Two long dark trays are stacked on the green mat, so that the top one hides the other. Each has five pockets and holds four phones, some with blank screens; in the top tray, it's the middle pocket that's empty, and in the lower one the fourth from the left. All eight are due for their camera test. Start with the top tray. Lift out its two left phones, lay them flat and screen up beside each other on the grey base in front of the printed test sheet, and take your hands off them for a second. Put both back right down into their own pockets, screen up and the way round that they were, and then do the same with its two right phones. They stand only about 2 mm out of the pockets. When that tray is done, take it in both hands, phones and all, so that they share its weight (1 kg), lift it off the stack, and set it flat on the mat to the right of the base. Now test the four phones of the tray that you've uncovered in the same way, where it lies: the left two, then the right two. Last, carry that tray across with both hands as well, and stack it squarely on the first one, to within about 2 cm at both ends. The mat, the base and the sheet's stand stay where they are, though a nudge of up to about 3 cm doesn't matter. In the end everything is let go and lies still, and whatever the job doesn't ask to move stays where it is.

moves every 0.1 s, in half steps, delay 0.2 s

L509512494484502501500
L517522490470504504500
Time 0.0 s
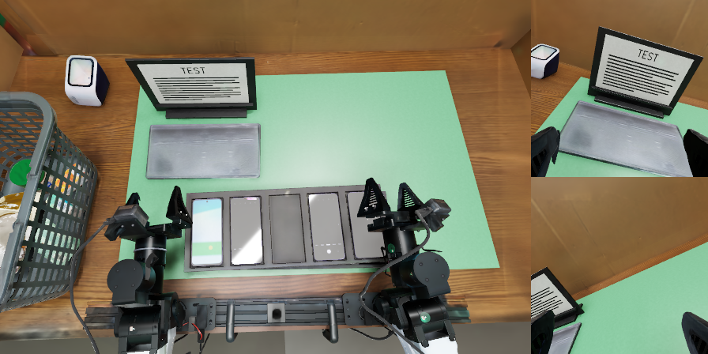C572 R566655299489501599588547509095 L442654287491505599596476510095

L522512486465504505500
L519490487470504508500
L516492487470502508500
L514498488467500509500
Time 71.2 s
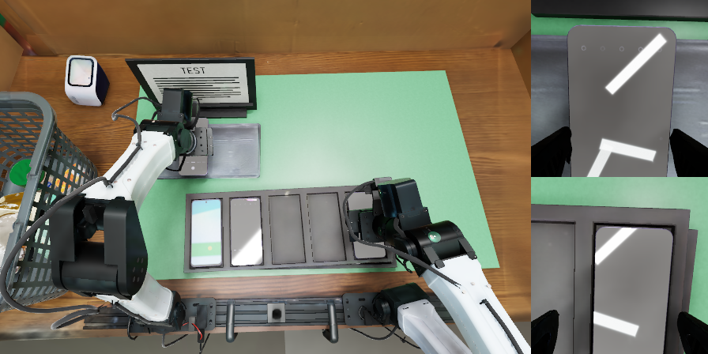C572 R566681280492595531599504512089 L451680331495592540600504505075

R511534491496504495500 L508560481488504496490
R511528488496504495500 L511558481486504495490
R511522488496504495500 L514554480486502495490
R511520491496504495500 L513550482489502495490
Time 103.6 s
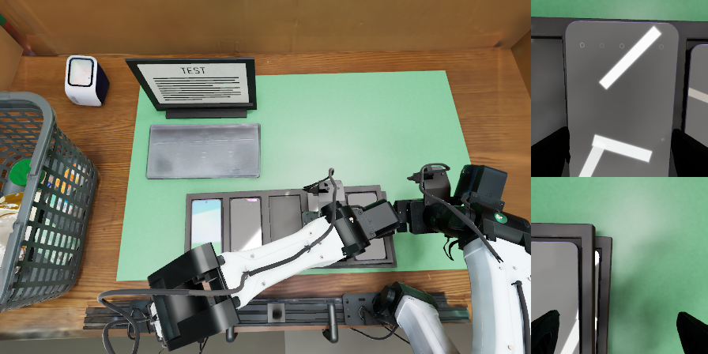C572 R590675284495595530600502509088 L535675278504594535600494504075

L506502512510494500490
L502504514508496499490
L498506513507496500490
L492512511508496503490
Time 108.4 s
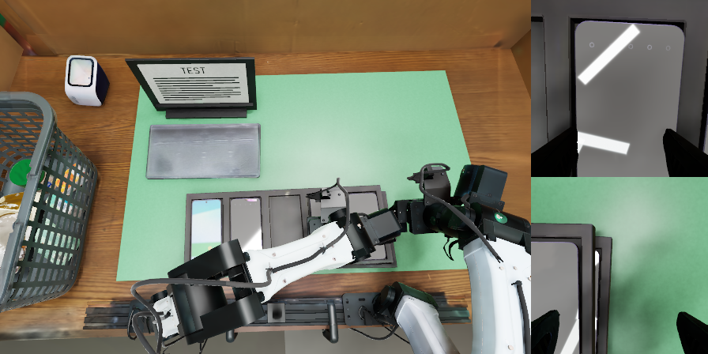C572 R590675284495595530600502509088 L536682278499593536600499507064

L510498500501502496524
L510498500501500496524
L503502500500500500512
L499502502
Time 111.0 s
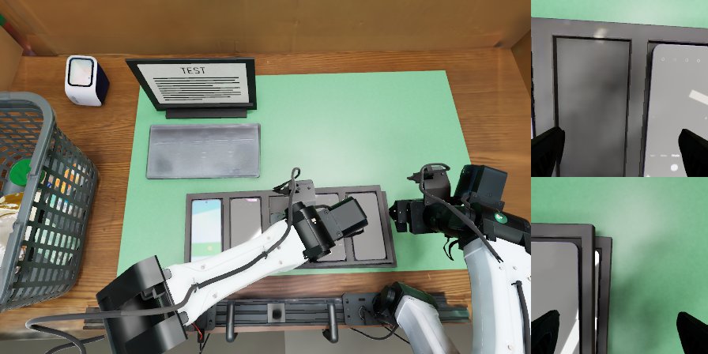C572 R590675284495595530600502509088 L518670277502594534600495508088

L407496493496504495500
L432492496499504494500
R476502493495500507500 L434494493499504494500
R452504485491500513500 L426500490497506493500
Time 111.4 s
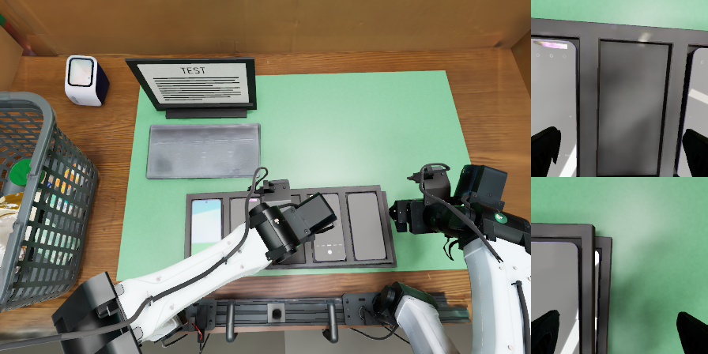C572 R590675284495595530600502509088 L506670277504594533599493509094

R432504479486502520500 L409502490497504493500
R446502486491504516500 L434498493499506494500
R449510489492506519500 L438500490499508494500
R446516486491506520500 L428504488496506495500
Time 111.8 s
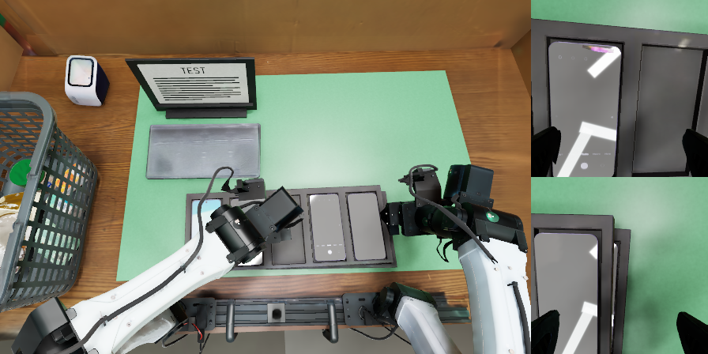C572 R583675281490596526599507510088 L494669277506594532599490509094

R436526479488504524500 L412506486496506495500
R447528477489504519500 L436504487498508496500
R466540479490504515507 L437506482497510498500
R482546484491504509507 L428510481495510497500
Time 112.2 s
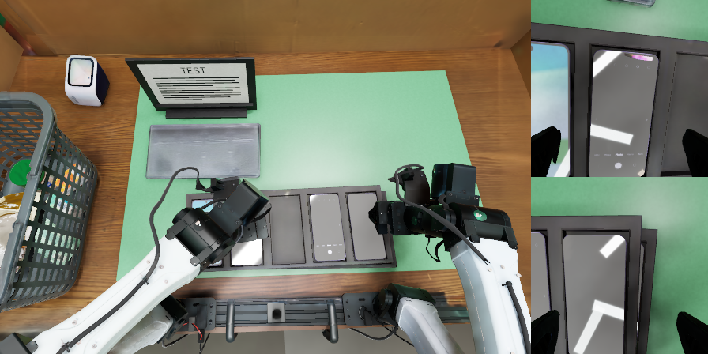C572 R576676281484596524599514509088 L482668277508594532599488511094

R487556481490502507500 L413510480496508495500
R486548478490500507500 L441508483498512496500
R486550478488500506500 L447516482496514495500
R487552481491498506500 L441526483496514495500
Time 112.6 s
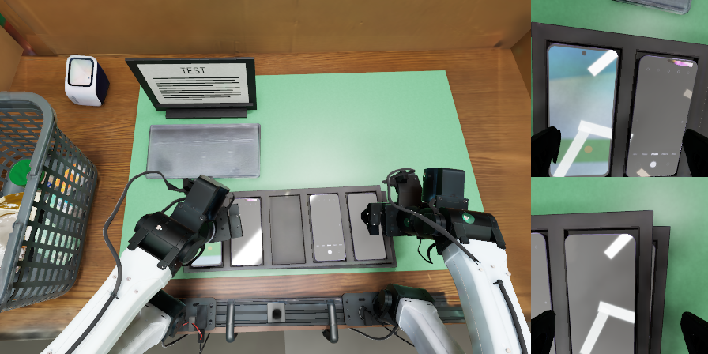C572 R574680281482595525598516507094 L470668277509594532598487513094

R488556479488498506500 L433530480496512495500
R487548476488498506500 L458524480498514496500
R487536476488498506500 L484534481498516496500
R488526479489498505500 L500542483498514496500
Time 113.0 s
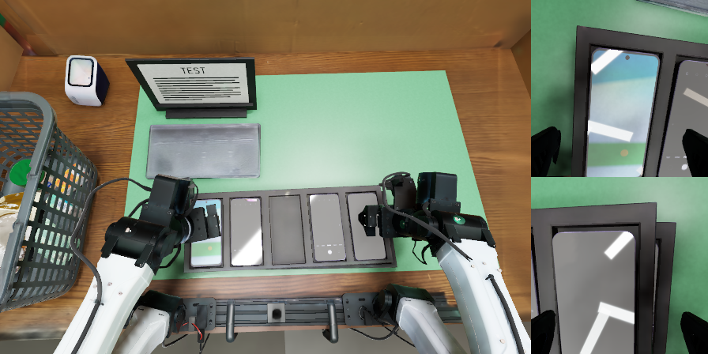C572 R574686281482595525598517507094 L458670277510595530598486513094

R489522480491498506500 L503546485500510497500
R489522480491498506500 L504536488500506497500
R488522482491498506500 L502532487
R492518484492498504500 L501530488
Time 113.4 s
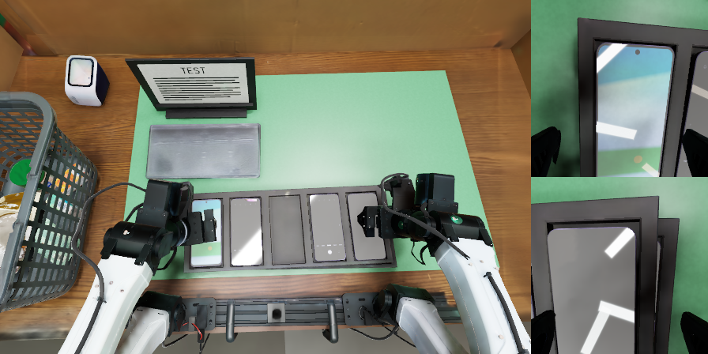C572 R574687281481595524598517507094 L457675276512595529599485508094

R494510491 L501530488
R495504497 L501530488
R497502498 L501530488
L501530488
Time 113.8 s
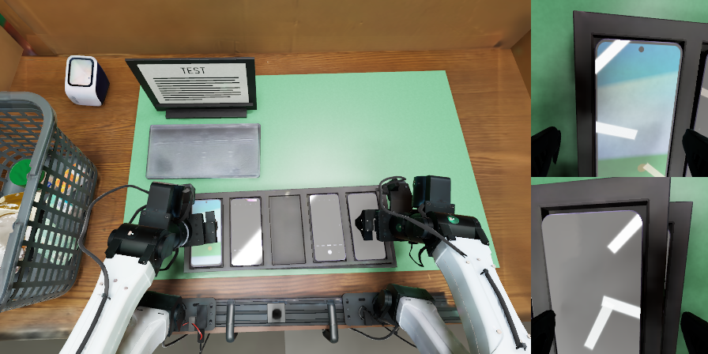C572 R573689279480596521598519507094 L457678276512595529599485507094

L499526487
L499520487
L501514488
L501512488
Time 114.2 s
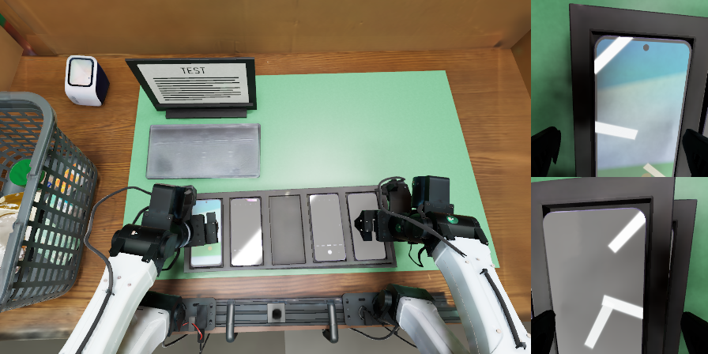C572 R573689278479596520598520507094 L457681276512595529599485507094

L501512488
L501508491
hold
hold
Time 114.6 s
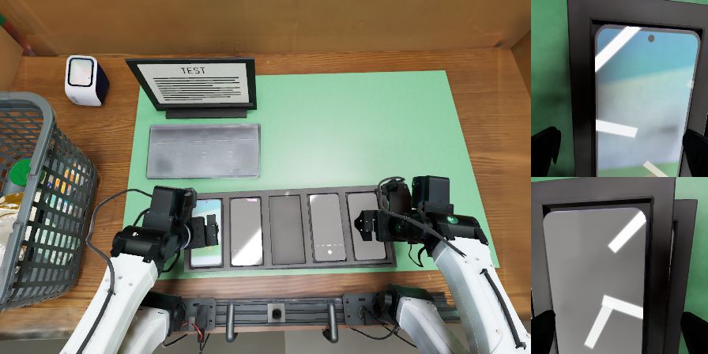C572 R573689278479596520598520507094 L457683274513595528599485507094

hold
hold
hold
hold
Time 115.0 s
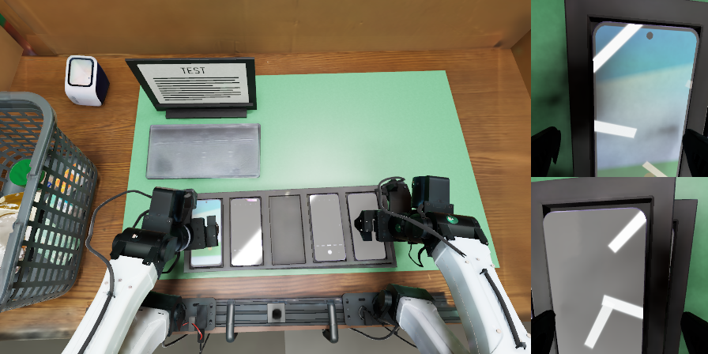C572 R573689278479596520598520507094 L457683274513595528599484507094

R488500499 L509500501
R478500499 L516500502
R477500501 L522500501
R486498502 L520500499
R488498504 L512502501
R486496502 L509502501
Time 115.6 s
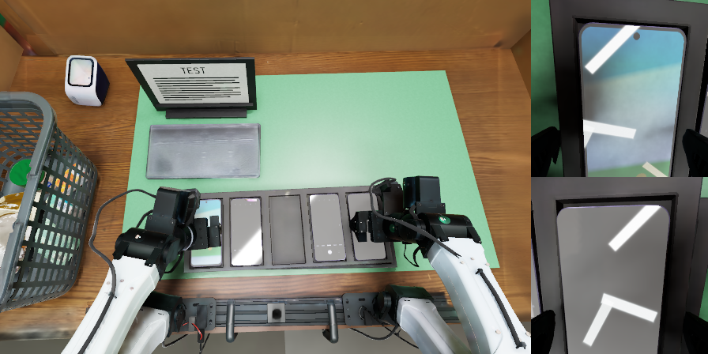C572 R570690278480596519598519509094 L460682274515595529598483505094

R487496501 L509502501
R487494501503500507500 L509500501
R487494501503500507500 L507500500
R487494501503498507500 L507500500
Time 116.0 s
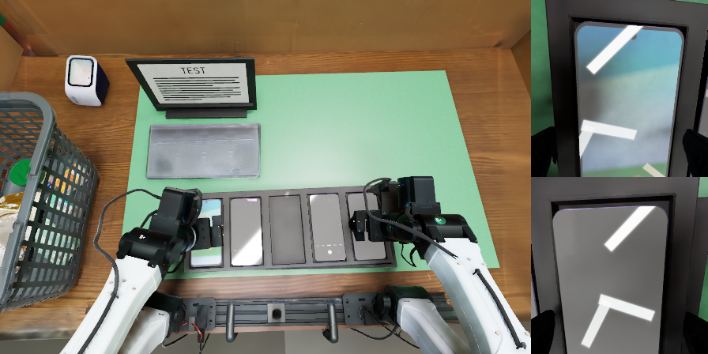C572 R570690278482596520598516507094 L460683275513595529599485507094

R486500500502498501500 L509506501498500503500
R486506500502498494500 L509512501497500510500
R487510501502500494500 L507514500497500510500
R490510500501500496500 L506512499499498509500
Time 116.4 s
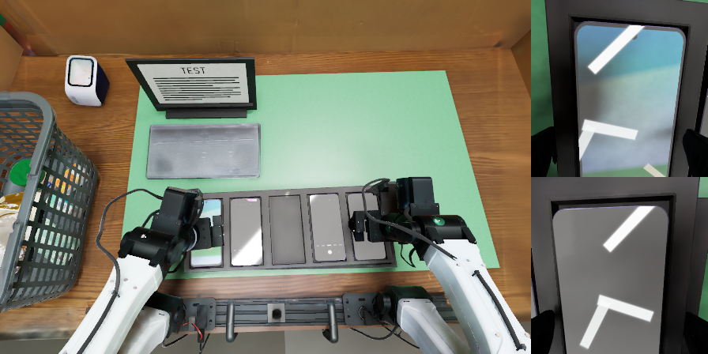C572 R570690278485597520599514508095 L460683275511595529599487507094

R490508500 L506508499
R490508500 L506506499
R490510500 L506504499
R490510500 L506504499
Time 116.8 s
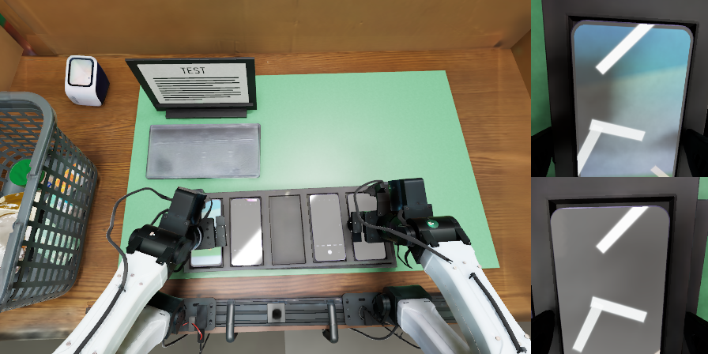C572 R570690278489597521599510507095 L461684275506596529599492507094

R490510500 L506504499
R490510500 L506504499
R490510500 L506504499
R490510500 L506504499
R490510500 L506504499
R490510500 L506504499
R490510500 L506504499
R490510500 L506504499
R490510500 L506504499
R493506500499498504492 L503500500497500500492
R496502499499498504492 L501498498497500500492
R497502500499498504492 L498496499498500499484
R500502500498498503484 L496498499498500499492
R497504500498496503484 L498498499498500499484
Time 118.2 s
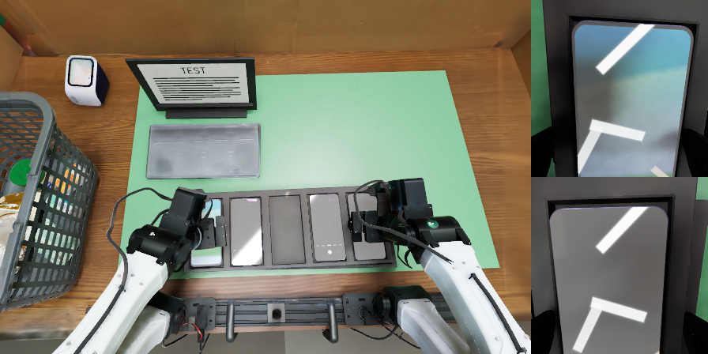C572 R570690278489597522599510507093 L460684275506596529599492507092

R497504500499496504484 L498498499498502499492
R497504500499496504492 L500498497498502499492
R496504499499496504492 L500498497498502499492
R496504499499496504492
